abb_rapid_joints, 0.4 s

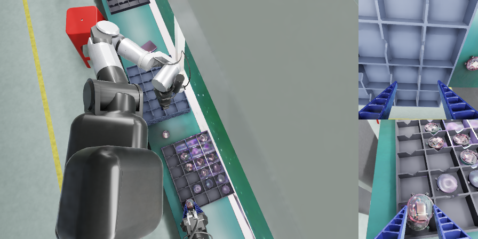R joints -34 -72 59 -98 61 -52 -10, 234 -170 49, -20 70 -68, 96 27 0, 41. L joints 33 67 13 -143 69 91 35, 83 339 103, -15 -6 -99, 39 -92 0, 66. Camera 182 20 1007, 0 25 -97, 100 -1 0
T_ROB_R: MoveAbsJ [-33.7,-71.8,59.4,-98.0,61.1,-52.0,-10.0], vmax, fine, tool0;
T_ROB_R: g_MoveTo 41.3;
T_ROB_L: MoveAbsJ [33.4,67.3,13.2,-142.7,68.9,90.8,35.1], vmax, fine, tool0;
T_ROB_L: g_MoveTo 66.3;

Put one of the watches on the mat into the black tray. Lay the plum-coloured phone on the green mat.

T_ROB_R: MoveAbsJ [-34.7,-70.9,60.3,-99.3,62.8,-51.7,-8.4], vmax, fine, tool0;
T_ROB_R: g_MoveTo 29.9;
T_ROB_L: MoveAbsJ [14.4,70.2,-4.2,-142.9,70.5,93.5,23.0], vmax, fine, tool0;
T_ROB_L: g_MoveTo 65.5;
